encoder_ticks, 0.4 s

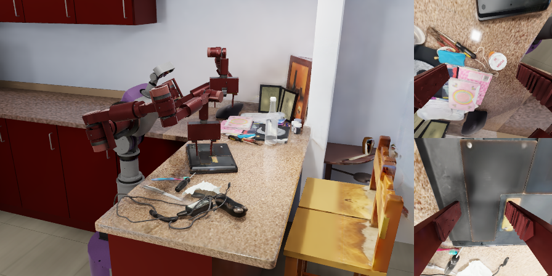R joints 43 86 2 -86 104 94 -33, 371 -39 62, 0 0 -100, 90 43 0, 62. L joints -56 50 -17 -105 -122 115 -7, 359 320 217, 0 0 -100, -94 -35 0, 92. Camera 983 -1678 778, -32 88 -34, 94 34 0
2542,3027,2070,1068,3235,3114,1674,62,1408,2622,1856,853,656,3361,1973,92

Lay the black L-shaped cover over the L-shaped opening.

2596,2942,2106,1029,3288,3169,1644,62,1408,2622,1856,853,656,3361,1973,92
